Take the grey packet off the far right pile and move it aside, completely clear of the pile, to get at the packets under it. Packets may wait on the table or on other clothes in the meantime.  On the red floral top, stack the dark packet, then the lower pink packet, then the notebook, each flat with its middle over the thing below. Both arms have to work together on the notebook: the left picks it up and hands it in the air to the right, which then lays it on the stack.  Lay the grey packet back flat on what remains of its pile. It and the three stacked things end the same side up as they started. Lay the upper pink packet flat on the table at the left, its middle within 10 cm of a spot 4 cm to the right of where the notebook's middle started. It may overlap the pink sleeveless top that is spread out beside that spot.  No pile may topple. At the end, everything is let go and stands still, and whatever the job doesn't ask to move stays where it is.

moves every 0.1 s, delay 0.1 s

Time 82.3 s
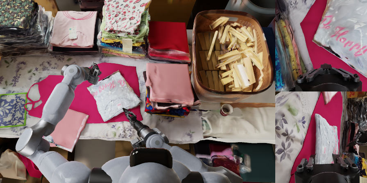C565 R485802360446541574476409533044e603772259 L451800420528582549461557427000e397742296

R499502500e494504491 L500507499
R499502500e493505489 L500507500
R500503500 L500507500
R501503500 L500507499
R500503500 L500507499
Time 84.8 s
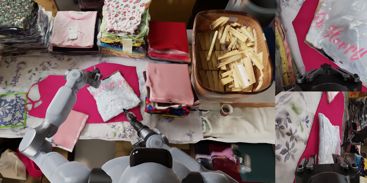C565 R485805360446540574476409533044e600774255 L451810420528582550461557427000e399745295

L499505499
R500502500 L499505499
R500502500 L500505499
L500507499
R500502500 L500507499
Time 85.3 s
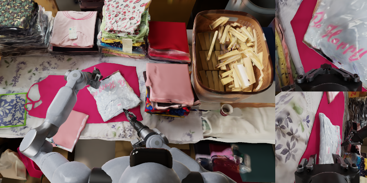C565 R485805360446541574476409533044e600775254 L451812420528582550461557427000e399746295

L500505499
R500503500 L500503499
R500504500 L500502500
R500504500 L500502500
R499504500
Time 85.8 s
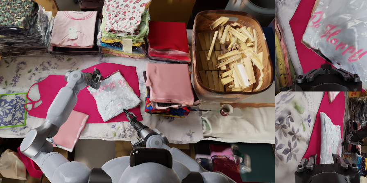C565 R485806360446540574476409533044e600775254 L451813420527582549461557427000e399746295

R499505499
R500506499
R501507499
R501508499
R501507499
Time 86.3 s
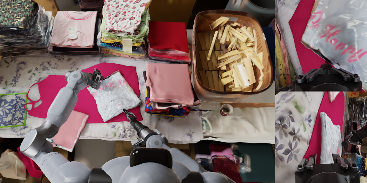C565 R485807361446539574477408532044e599775254 L451814419527583549461556427000e399746295

R500500500500500500500
hold
hold
hold
R498501503
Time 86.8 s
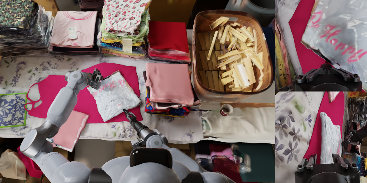C565 R485807361446539574477408532043e599775254 L451814419527583549461556427000e399746295

R496501506
R495501508
R496502508
R498502505
R498502505
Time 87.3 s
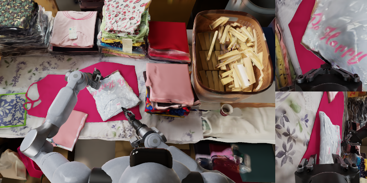C565 R483807363445539574477408532043e597776256 L451814420527582550461557427000e399746295

R498502506
R497502506
R497502505
R497502504
R498501502
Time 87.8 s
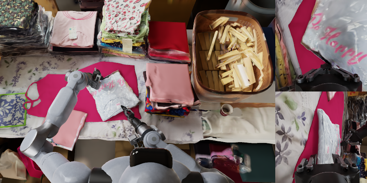C565 R482807366446539574477408532043e595776257 L451814420527582550461557427000e399746295

R498501503
R498501504
R497501505
R498501505
R498500505
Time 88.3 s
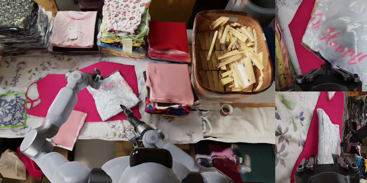C565 R481807367446539574477408532043e594777259 L451814420527582550461557427000e399746295

R498500505
R498499505
R498498504
R499497503
R499498502
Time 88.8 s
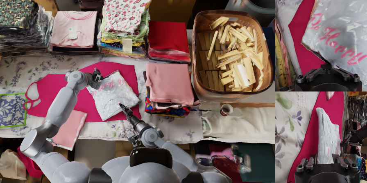C565 R480807369446540574477408532043e593777260 L451814420527582550461557427000e399746295

R499498502
R499498502
R500498502
R500498502
R500499501
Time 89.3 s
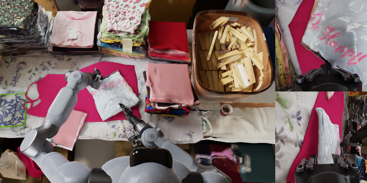C565 R479807369446540574477408532043e593777260 L451814420527582550461557427000e399746295

hold
hold
hold
hold
hold
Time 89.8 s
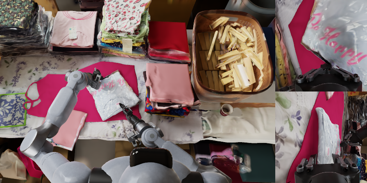C565 R479807369446540574477408532043e593777261 L451814420527582550461557427000e399746295

hold
hold
hold
R500499501500500500460 L496496502
R500499500500500500460 L492492503
R500499500500500500468 L488489505
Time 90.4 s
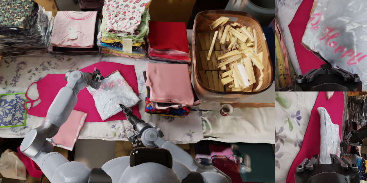C565 R479806369446540574477408532027e593777261 L451813419528583549461556427000e399746295

R500501499500500500481 L486488506
R500501499500500500481 L486487507
R500501499500500500481 L490491505
L489492503
L487491500
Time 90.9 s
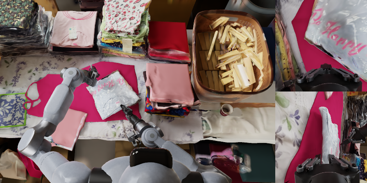C565 R479806370446539574477408532020e593777261 L447809421528583549461556427000e398744296

L484489500
L486489500
L487489500
L490491501
R500487499 L482480500501496500500
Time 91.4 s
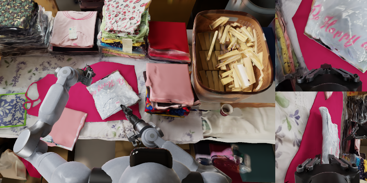C565 R479806370446539574477408532020e593777261 L441806420528583549461556427000e394741294

R499473498502500501490 L473468498501493500500
R498456500505500504490 L466461498502491500500
R499449503507501505483 L468461497502491500500
R500443506508501506485 L469463496502492500500
R499440508509501507487e503498507 L468462497502492501500
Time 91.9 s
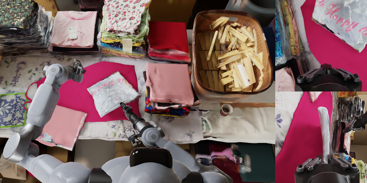C565 R479790369444532577482405527013e594777261 L428791418522582553471557423000e388735289

R500436510511502507488 L468462497501491501500
R499435508511501507489 L469461497502492500500
R505439508509502507489 L468459498502492500500
R511440509509504506490 L467461497502491500500
R523446509507506504490 L469460498502491500500
